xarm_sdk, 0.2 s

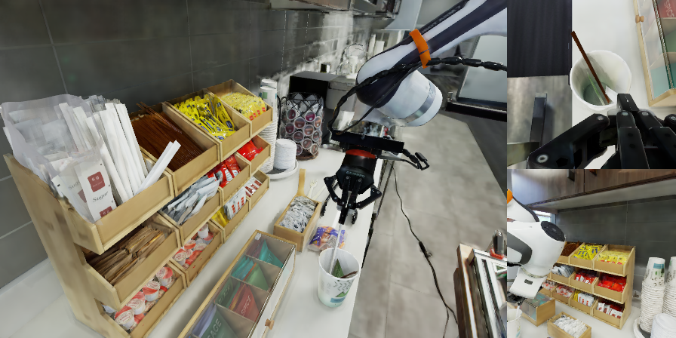R 419 78 182, -2 63 -78, 100 1 -2, 2. Camera 362 608 571, 42 -77 -48, -87 -49 3
arm.set_servo_cartesian([419.3, 77.8, 182.2, -178.6, -38.8, 89.5])
arm.set_gripper_position(21)

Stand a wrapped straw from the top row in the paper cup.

arm.set_servo_cartesian([418.5, 84.4, 175.9, -179.9, -39.5, 90.6])
arm.set_gripper_position(18)
